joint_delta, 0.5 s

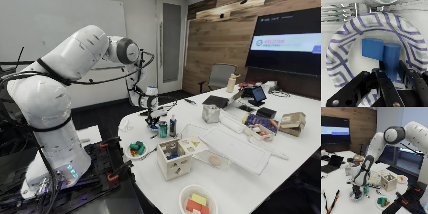R joints 22 57 5 -103 -10 159 -60, 536 290 24, 0 0 -100, -100 -6 0, 28. Camera 126 -511 649, 46 77 -44, 86 -52 0

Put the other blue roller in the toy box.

R481331518407551423536472
